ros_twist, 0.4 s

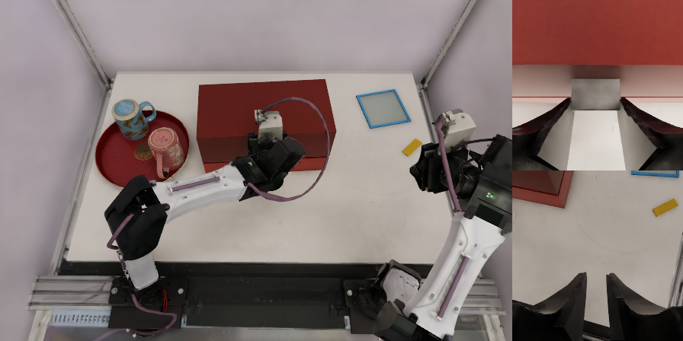R 212 -333 307, 79 22 -57, 27 -96 1, 22. L 344 -4 169, 89 5 -45, 7 -100 4, 44. Camera -174 9 981, 49 2 -87, 1 -100 -1

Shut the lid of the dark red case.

right_twist: {linear: {x: 0.000, y: 0.000, z: 0.000}, angular: {x: 0.00, y: 0.00, z: 0.00}}
right_gripper: {position: 0.022}
left_twist: {linear: {x: -0.008, y: 0.000, z: -0.022}, angular: {x: 0.01, y: 0.02, z: -0.02}}
left_gripper: {position: 0.000}
